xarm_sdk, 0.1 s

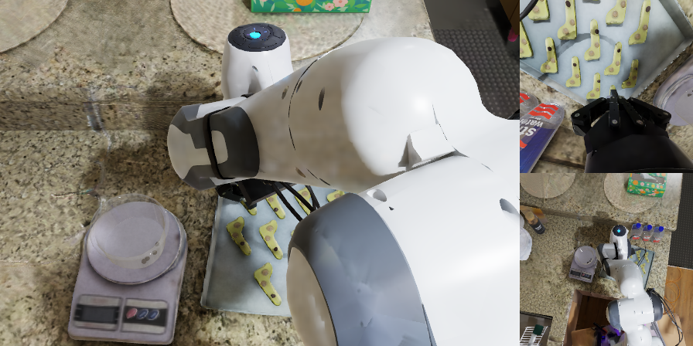R 583 -20 27, 0 0 -100, -15 99 0, 0. Camera 90 180 812, 55 -24 -80, -37 -93 2
arm.set_servo_cartesian([582.5, -19.7, 27.3, -180.0, 0.1, -171.6])
arm.set_gripper_position(1)

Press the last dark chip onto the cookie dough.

arm.set_servo_cartesian([580.6, -13.3, 89.6, -179.6, -0.1, -168.8])
